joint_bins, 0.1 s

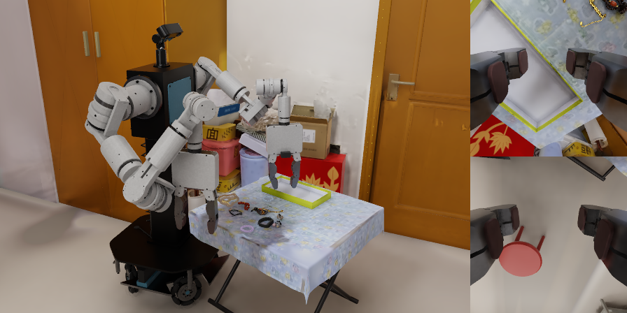R joints 152 -62 64 99 -117 139 -50, 353 -440 111, 0 -1 -100, 100 4 0, 101. L joints -147 -103 149 -76 -43 111 -5, 533 97 74, 5 -2 -100, -91 -41 -4, 72. Camera 946 -1676 873, -32 88 -34, 94 34 0

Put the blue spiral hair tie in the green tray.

128 128 128 128 128 128 128 255 130 128 131 122 125 130 134 181
